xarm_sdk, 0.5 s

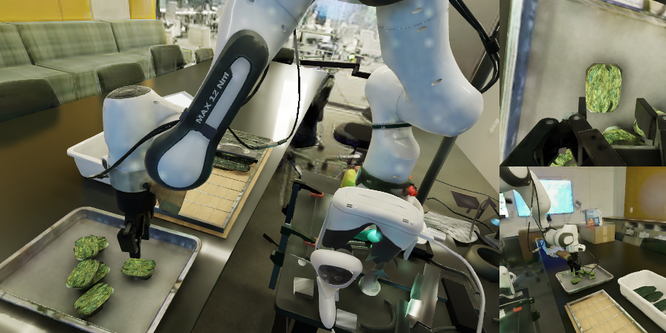R 468 373 97, 1 2 -100, -37 93 1, 52. Camera 123 716 586, 28 -82 -50, -92 -38 12
arm.set_servo_cartesian([468.0, 373.5, 96.5, 179.2, 1.2, -158.5])
arm.set_gripper_position(505)

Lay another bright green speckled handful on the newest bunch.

arm.set_servo_cartesian([471.9, 374.9, 86.6, 181.1, 0.8, -159.0])
arm.set_gripper_position(502)
